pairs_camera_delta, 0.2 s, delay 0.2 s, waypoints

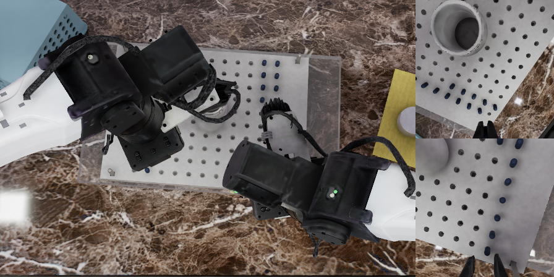R 92 56 821, -15 -7 99, 98 -15 13, 19. L -68 -2 784, 14 20 97, 43 87 -24, 5. Camera 875, -1 -27 -96

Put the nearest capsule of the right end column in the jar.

R: position x=+0 y=+0 z=+0 rotation rx=+0.0 ry=-0.4 rz=+0.3 grip=-1 | L: position x=+34 y=-32 z=-24 rotation rx=-2.9 ry=+8.6 rz=-21.9 grip=-3
